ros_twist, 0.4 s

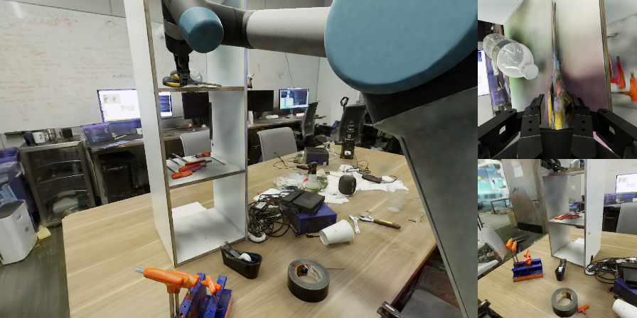R 810 107 648, 69 -27 -67, -66 14 -74, 32. Camera 90 410 613, 78 -56 -30, -59 -81 -1

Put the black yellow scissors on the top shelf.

twist: {linear: {x: -0.069, y: 0.010, z: 0.028}, angular: {x: 0.00, y: 0.00, z: 0.00}}
gripper: {position: 0.032}
